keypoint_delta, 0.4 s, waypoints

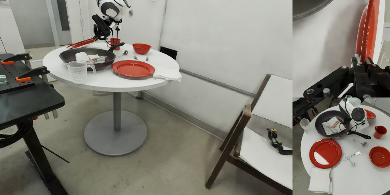R -346 241 1115, -65 73 21, -69 -68 26, 6. Camera 340, 6 53 85, 99 -11 0

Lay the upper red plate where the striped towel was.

R490528505547527488550543487
